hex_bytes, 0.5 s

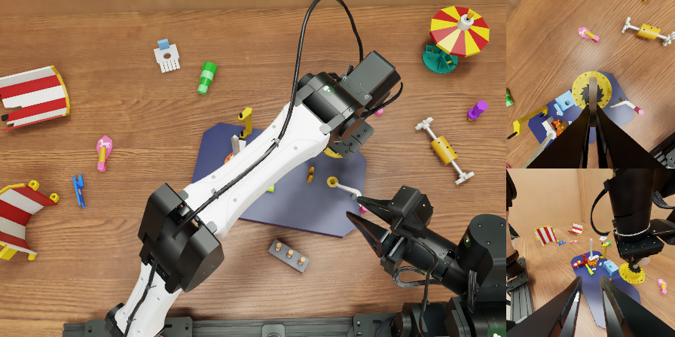R 159 633 155, -74 30 60, 63 2 77, 26. L 152 704 317, 22 93 30, 73 4 -68, 8. Camera 886, 0 94 33, 100 0 0

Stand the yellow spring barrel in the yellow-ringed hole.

800800800800800800B7179981B92880680381AFFF
